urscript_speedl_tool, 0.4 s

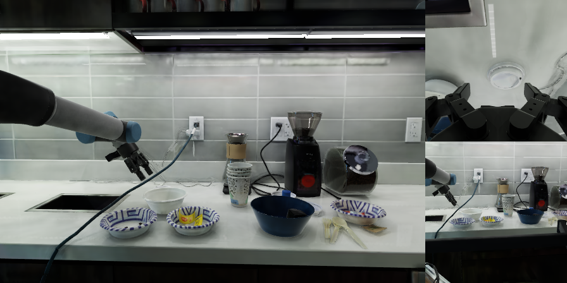R -271 243 971, 57 82 -5, 7 1 100, 85. Camera 319, 0 10 99, 100 0 0

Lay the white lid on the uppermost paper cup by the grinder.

speedl(in_tool([-0.022, 0.016, 0.046, 0.00, 0.00, 0.00]), a=5)
rq_move(0)
